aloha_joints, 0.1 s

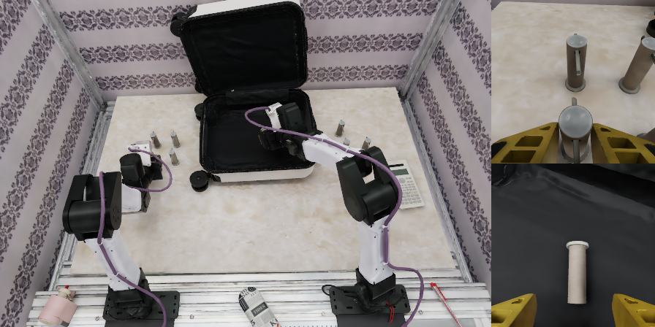R joints 23 117 80 -5 -2 -2, 501 -77 95, 66 32 -67, 44 -90 0, 51. L joints 7 108 36 46 3 -1, 451 328 52, 90 2 -44, 3 -100 1, 20. Camera -174 -15 977, 54 3 -84, -2 -100 -4
[0.122, 1.882, 0.630, 0.805, 0.055, -0.009, 0.21, 0.400, 2.035, 1.403, -0.093, -0.032, -0.029, 0.54]

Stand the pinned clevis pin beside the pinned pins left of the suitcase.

[0.120, 1.874, 0.620, 0.796, 0.050, -0.001, 0.50, 0.398, 2.053, 1.407, -0.079, -0.032, -0.028, 0.55]
